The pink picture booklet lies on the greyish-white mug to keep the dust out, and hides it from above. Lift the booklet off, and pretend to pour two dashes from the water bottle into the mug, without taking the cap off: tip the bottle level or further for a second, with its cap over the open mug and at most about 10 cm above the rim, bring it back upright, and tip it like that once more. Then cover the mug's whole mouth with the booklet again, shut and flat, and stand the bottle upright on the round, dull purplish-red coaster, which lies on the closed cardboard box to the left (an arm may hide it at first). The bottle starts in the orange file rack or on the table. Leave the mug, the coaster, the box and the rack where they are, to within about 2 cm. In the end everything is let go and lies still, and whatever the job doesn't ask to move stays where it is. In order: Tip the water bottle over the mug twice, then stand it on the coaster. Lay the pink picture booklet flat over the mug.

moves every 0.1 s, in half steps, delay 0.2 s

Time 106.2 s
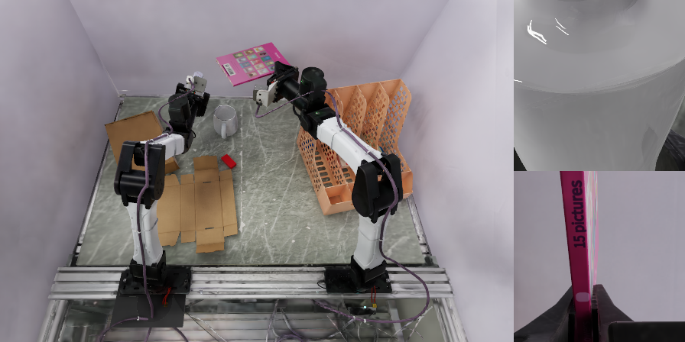C559 R519652438437504577498400503006 L449689445509503600595531490058

R453604516 L449442432498500487490
R451620520 L444444429499500485490
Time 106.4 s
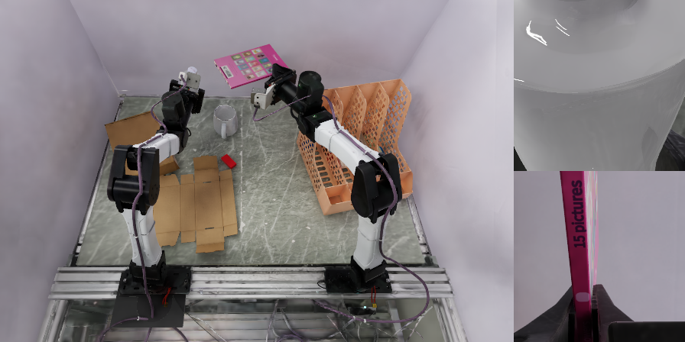C559 R517653437437502577499400501006 L446683441509501600596528491058

R453622520 L444450427499500483490
R452618518 L443458424500500481490
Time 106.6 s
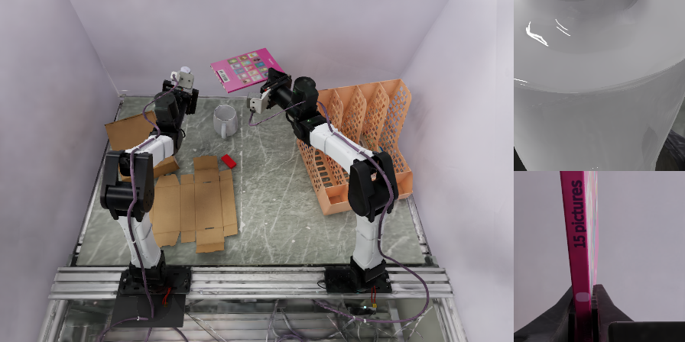C559 R513658437436501577499400500006 L442680437507502600596526492058

R451610515 L445464425501498479490
R450602511 L449476426499500477490
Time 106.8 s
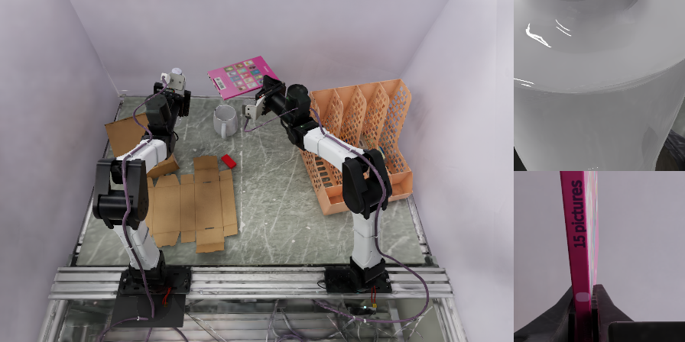C559 R510667438436502577498400502006 L437677432506502600597523494058

R449604508 L447484425499498477490
R449606508 L448488423498498474490
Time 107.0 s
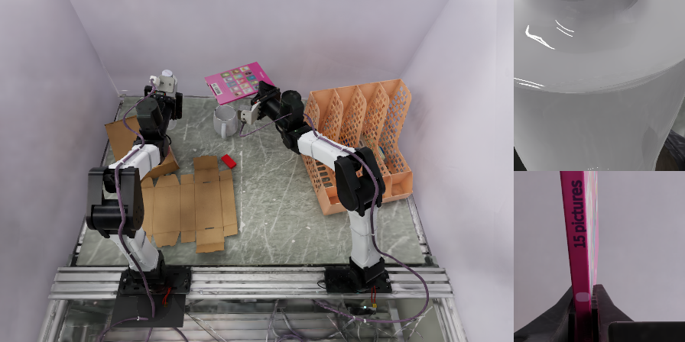C559 R507673438436502577498400502006 L432675426504501600598519496058

R453604508 L451492427500498475490
R460608508 L455508432500498475490
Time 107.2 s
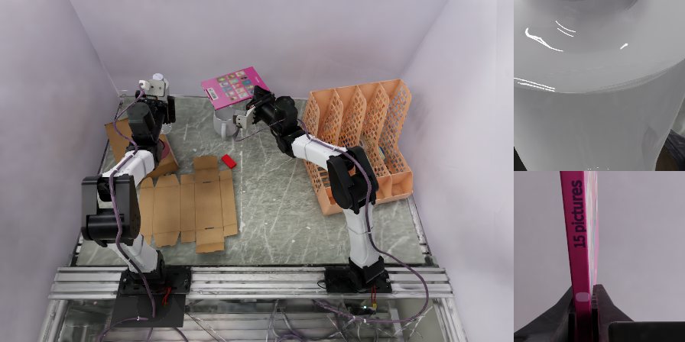C559 R503678438436502577498400501006 L427675421501502600599514498058

R465606509 L461526439501500477490
R476578509 L477526454502502482490
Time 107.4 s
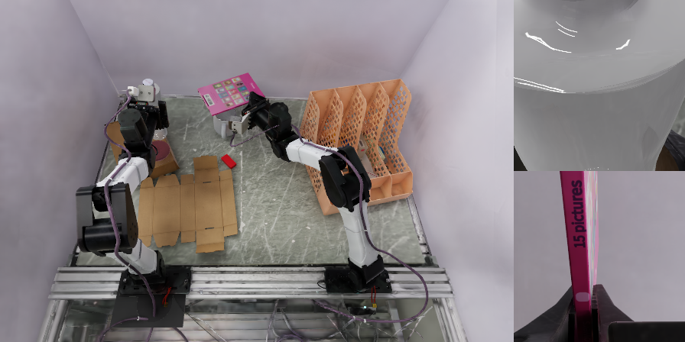C559 R500686438436503577498400502006 L423676415499502600600509501058

R480576508505500504494 L488528473504504487490
R485570508507500504494 L500518487511506491490
